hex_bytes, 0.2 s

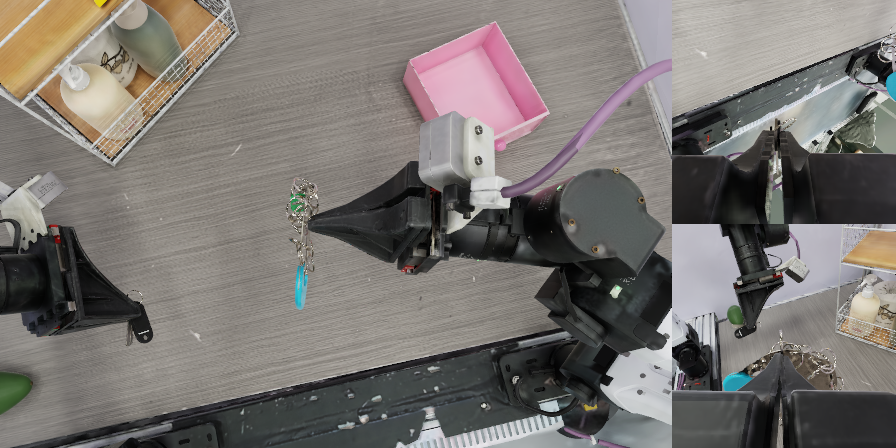R -12 421 80, -99 -6 10, 9 14 99, 2. L -239 563 10, 59 80 13, 75 -60 29, 3. Camera 764, 0 98 18, 100 0 0

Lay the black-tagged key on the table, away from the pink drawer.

7E08797E47C86F76EEFFF8666CF862957817835FFF
